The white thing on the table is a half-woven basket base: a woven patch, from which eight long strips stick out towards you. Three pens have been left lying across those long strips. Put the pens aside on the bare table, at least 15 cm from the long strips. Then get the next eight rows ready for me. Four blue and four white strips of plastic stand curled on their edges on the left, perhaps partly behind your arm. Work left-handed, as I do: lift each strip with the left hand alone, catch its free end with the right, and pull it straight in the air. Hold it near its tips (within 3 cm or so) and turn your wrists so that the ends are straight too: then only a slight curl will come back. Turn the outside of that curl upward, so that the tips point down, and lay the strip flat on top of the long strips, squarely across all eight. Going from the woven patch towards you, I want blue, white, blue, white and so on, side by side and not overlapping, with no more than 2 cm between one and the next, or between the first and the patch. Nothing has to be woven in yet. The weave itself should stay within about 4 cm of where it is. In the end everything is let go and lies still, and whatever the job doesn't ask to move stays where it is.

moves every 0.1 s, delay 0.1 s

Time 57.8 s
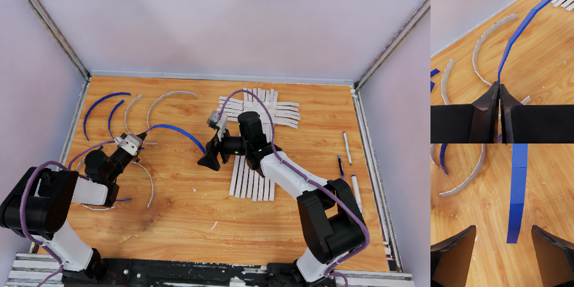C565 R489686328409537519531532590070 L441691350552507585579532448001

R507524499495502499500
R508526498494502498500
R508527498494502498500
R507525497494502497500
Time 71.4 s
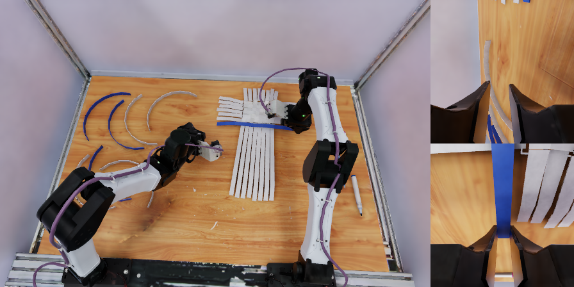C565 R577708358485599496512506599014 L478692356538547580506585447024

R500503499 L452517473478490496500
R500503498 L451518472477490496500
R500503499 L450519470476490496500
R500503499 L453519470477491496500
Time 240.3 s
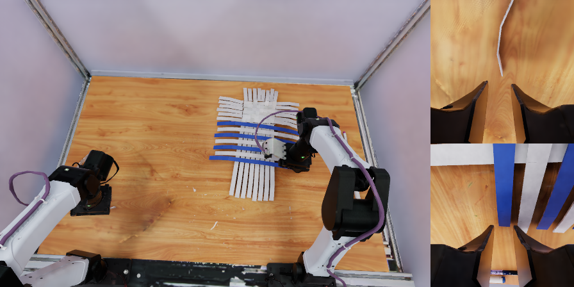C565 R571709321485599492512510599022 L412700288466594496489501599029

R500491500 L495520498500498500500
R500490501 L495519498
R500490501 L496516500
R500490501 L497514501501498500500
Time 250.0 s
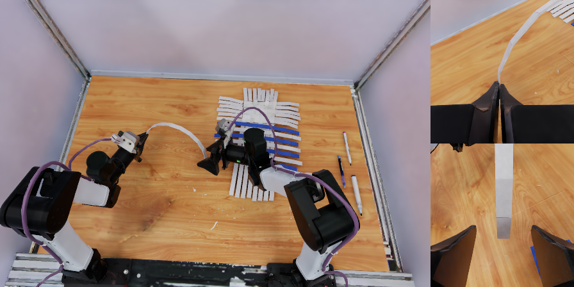C565 R489693328407523529535534587069 L442690350549506587585520450001

hold
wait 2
R502497500499499500460
R503494500499499500460
R503494500499499500460
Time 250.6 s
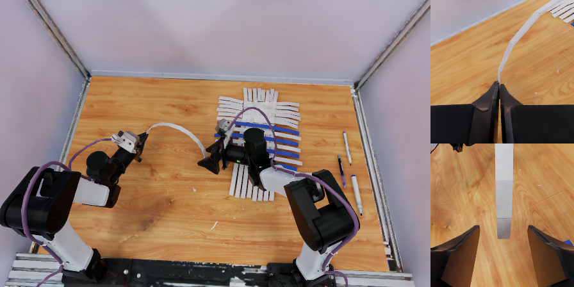C565 R489693328407523529535534587045 L442690350549506587585520450001

R503494500500499500468
R503494499500499500472
R503494500500500501486
R503493500500499501486
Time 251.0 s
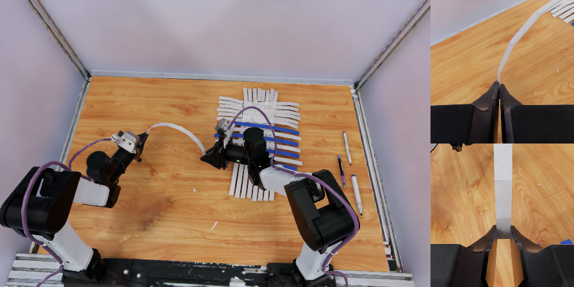C565 R489693328407524528535535587014 L442690350549506587585520450001

R502493500500499501486
R502493500
R501493499
R512494496500497496490 L501500500503500504500
R524495494500495492490 L503500500506501508500
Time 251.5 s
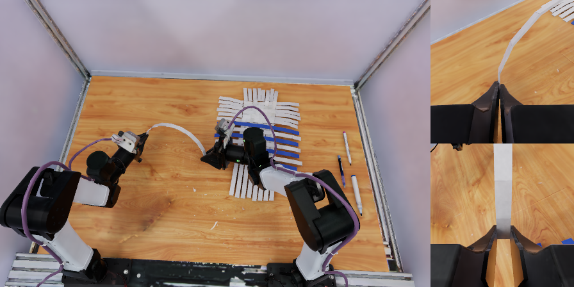C565 R489693328407525527535537586014 L442691350549507587585520450001

R535497492499491486490 L504500500509502513500
R542502489498489482490 L505500499511502517500
R544511485495487478490 L505502499512501519500
R546521478491487475490 L504504498513500521500
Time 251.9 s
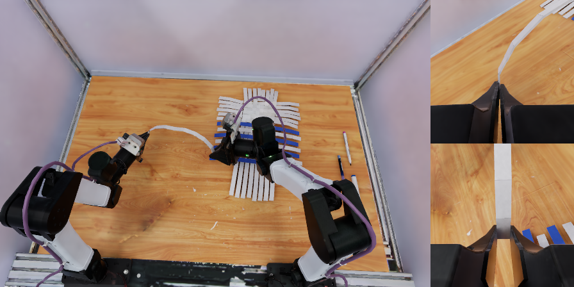C565 R498688329409533523534531589014 L444689350552505585580532450001

R548526475489488473490 L503506497513498522500
R550528473488489472490 L501507496512497523500
R552529473488489470490 L499508495511495524500
R554530473487489469490 L496510494510493525500
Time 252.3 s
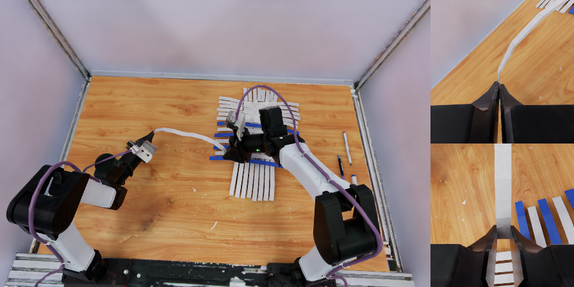C565 R510687326417554512530526592014 L450687348556502583568556453001

R555532473486489467490 L494512494509491526500
R557535471485490466490 L492512494508489526500
R560535470484490465490 L490512495508488527500
R562532470484490465490 L487513495507486527500
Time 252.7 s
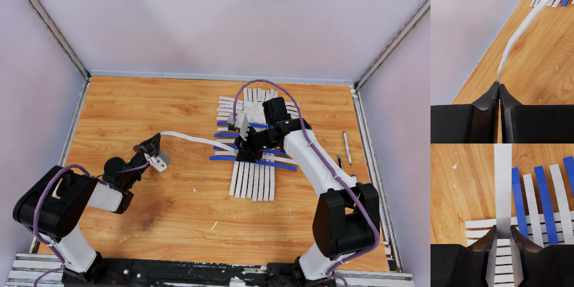C565 R519689325429570505527521594014 L455687346558504582555573458001

R563529472485490464490 L485513495506485528500
R565528471484491463490 L482514495505483528500
R567526469484491462490 L480513496505481529500
R570524469484491460490 L478511496505480529500
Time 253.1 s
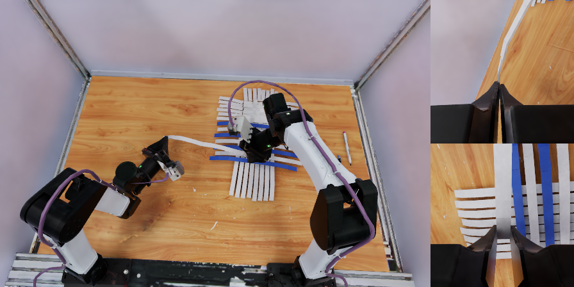C565 R528690323446584499524517595014 L462688343558508581536587466001

R572522469484491459490 L475509497505478530500
R574520470484490457490 L472508498505476531500
R574518472485490456490 L471507499505475531500
R576516473485491454490 L471507500505475531500
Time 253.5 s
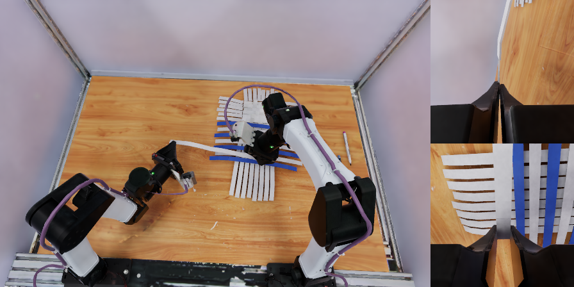C565 R537692321464593494521515597014 L469689338556514582514596474001

R575513475487491454490 L472505501505475531500
R575511477487491454490 L473504501505475532500
R574509479488491454490 L473504500505474532500
R574508479489492454490 L474504500506474533500
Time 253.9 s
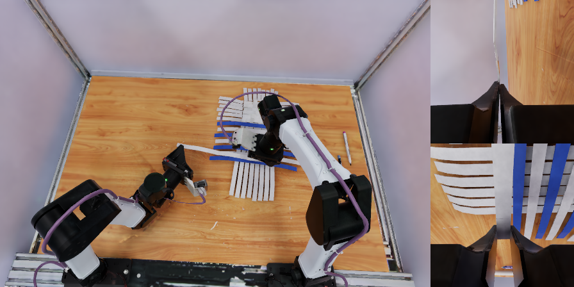C565 R545693321486599492517510598014 L476690335551519584492598483001

R572508477488494461490 L474505501504474526500
R571508474487496467490 L474507503502475519500
R570508472487498472490 L475511504500476513500
R570506472488500476490 L476513505500477510500
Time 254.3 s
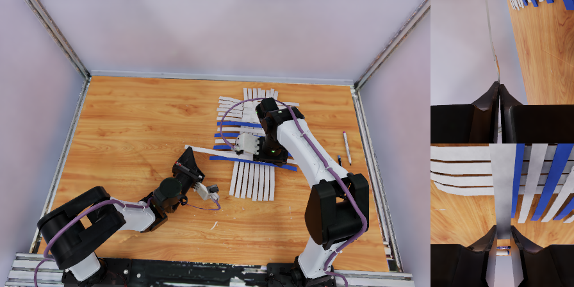C565 R553695321503600493514507599014 L483687332546521586476596490001

R571504472489500478490 L477515506500477509500
R570500473490500478490 L476517506499477509500
R561503477492499484490 L483518505499480504500
R551508480494499490490 L490519503499484500500
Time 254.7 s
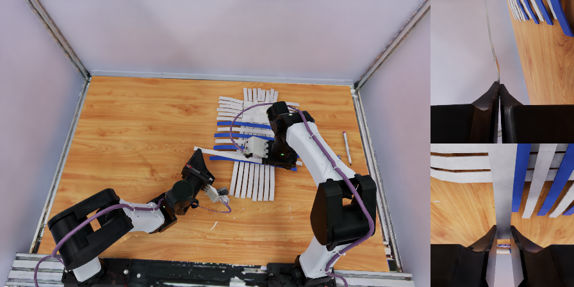C565 R561697319504600491514508599014 L490688331546521586474596491001

R544509481493499490490 L484520504499484499500
R535514483494499495490 L489522502498487496500
R528516486495499499490 L493520501498489493500
R525519486496499501490 L499518501499491491500
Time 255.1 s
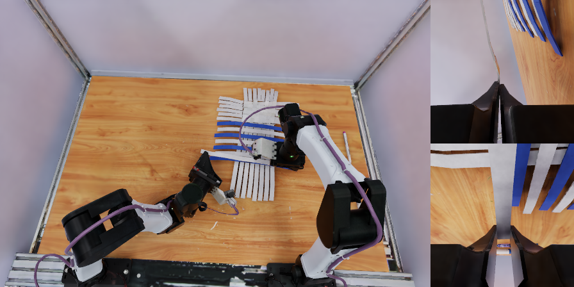C565 R566698318501600493514507599014 L495691329546522586475596489001

R522515486495500500490 L496515501499492492500
R515516488496499501490 L496515501499493491500
R510516488496499502490 L496515500499494491500
R509519488496499503490 L499516500499495490500
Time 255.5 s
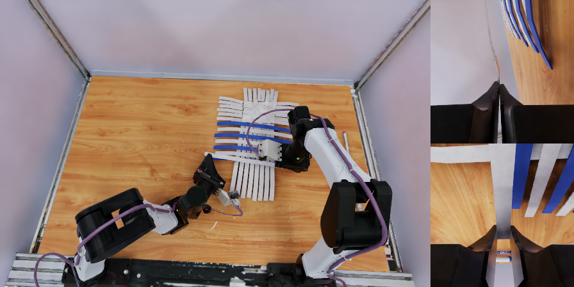C565 R568701317495600493513507599014 L498694329546520586480597488001

R508518487496500503490 L501516499498497491500
R507516486495500502490 L500513499499497492500
R506516486495500502490 L499511499499497491500
R505517486495499503490 L499512499499497491500
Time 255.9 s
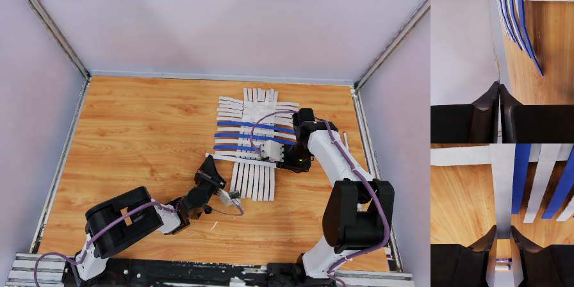C565 R569704318490599495513506599014 L499697329547518587485598487001

R504519486495499503490 L500515498499498491500
R504520485495499504490 L500515498499498491500
R504518485494499502490 L500512498499498492500
R503516485494499501490 L500508498499498494500
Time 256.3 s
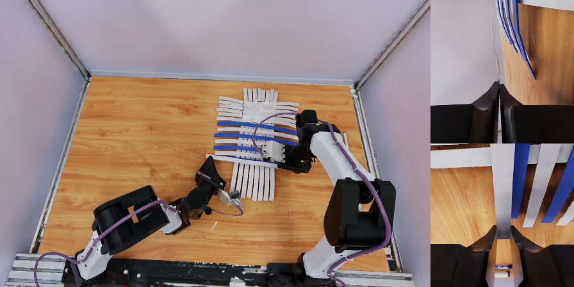C565 R569706318485599497513505599014 L499700329547517587490599486001

R504513485494499500490 L500505498499499495500
R504513484493500499490 L500505498499499495500
R504513483493500499490 L500505498499499496500
R504513483493500499490 L500505498499499496500
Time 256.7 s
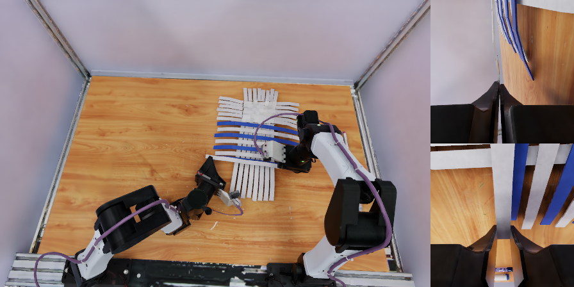C565 R569706318484599497512505599014 L499700329546516587492599486001

R504512484493500499490 L500505498499499497500
R503509489494500499490 L499505499
R502506492496499499490 L498502500
R502505493496499499490 L497500501
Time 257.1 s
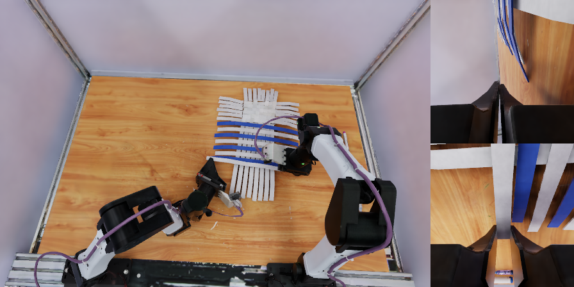C565 R570708317484599496513506599014 L500701328547516587495599485001

R502504494496499499490 L498500501
R501503495497499499490 L498500501
R501502496 L497500501
R501499497 L497500502
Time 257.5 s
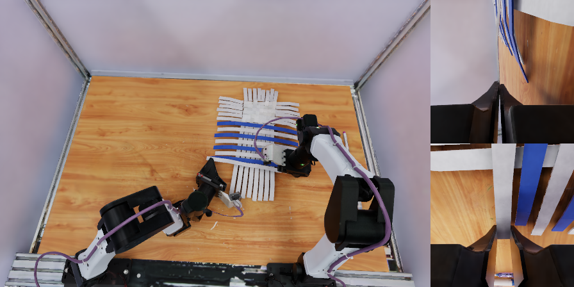C565 R570709316484598494513509599014 L500701328547515587496599485001

R501499498 L497500502
R501499498 L498500501
R501499498
hold
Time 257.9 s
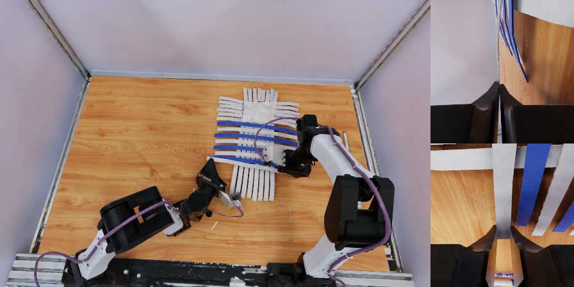C565 R570709315484598493512509599014 L500701328547515587496599485001

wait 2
L499500501500500501524
L499500501500500501524
L499500501500500501520
R498499504 L503500500
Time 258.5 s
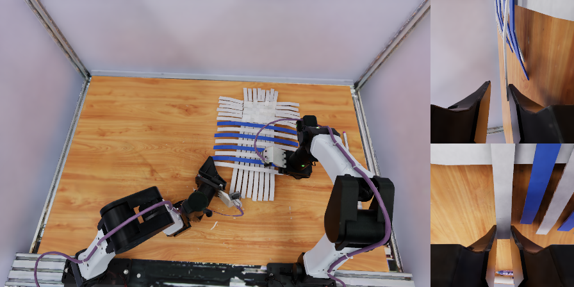C565 R571709313486598490511512599014 L498701328545515588496599485024

R497499506503501501490 L504501499
R497499506503501501490 L504501499500503500500
R497499506503501501490 L504501499500503500500
R497499506 L503501495497503500500
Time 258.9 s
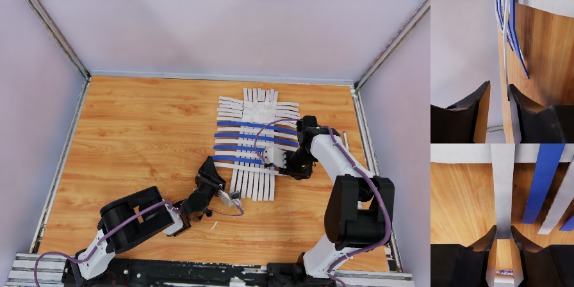C565 R571709313486598490511512599014 L498701328545515588496599485024

R497499505 L501502491495502500500
R497499504 L497503484490502500500
R497499503 L494500479487501499500
R498499502 L480488476483500498500
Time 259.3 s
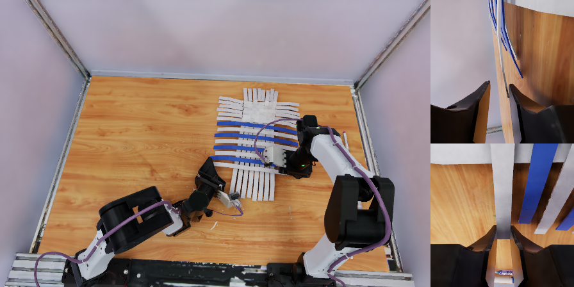C565 R571709314486599492511510599014 L497703327545520587493598481024

R498499501 L471478475481501497500
L463474478478501497500
L459475483476501498500
L457482489473500501500
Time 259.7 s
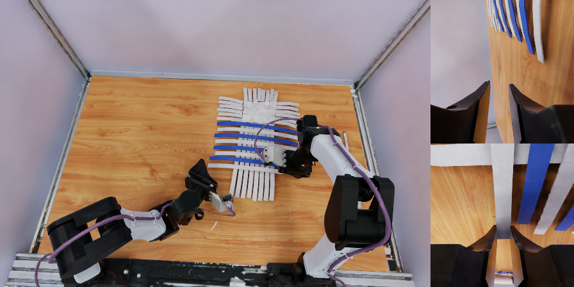C565 R570709315485599492512510599014 L490689323548530583498594467024

L454492490470500504500
L467509487474502506500
L484517486481503506500
L497520486487503504500
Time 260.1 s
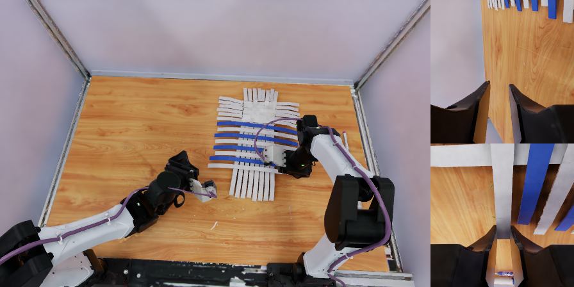C565 R570709315485599492512510599014 L477682324545545577499587450024

L501518488491503503500
L502510492494501500500
L503505494496501499500
L503502496
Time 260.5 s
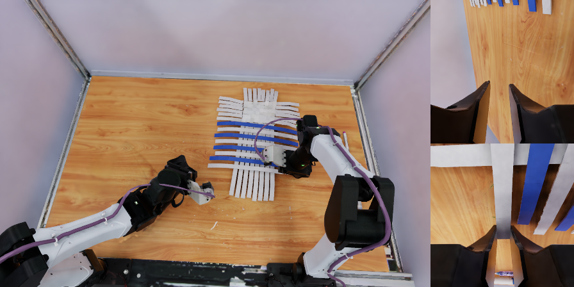C565 R570709315485599492512510599014 L477687322544552573495583444024

L503500497
L503498499
L503497500
L502497501
